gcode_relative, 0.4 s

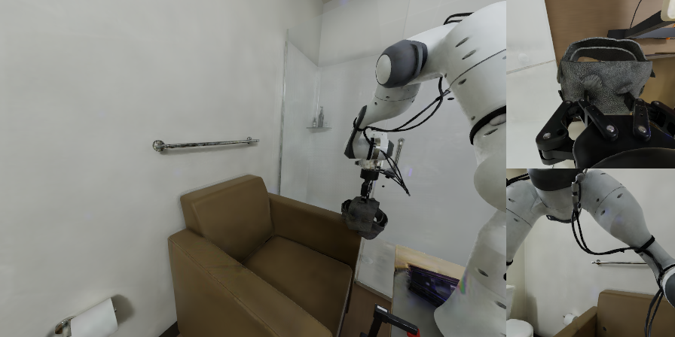R 266 -523 73, 0 2 -100, 6 100 2, 66. Camera 194 455 396, 64 -74 -21, -75 -66 2

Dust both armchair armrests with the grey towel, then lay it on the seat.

G91 G1 X-5.8 Y-1.0 Z-12.4 A-0.1 B-0.1 C0.0 S29.5
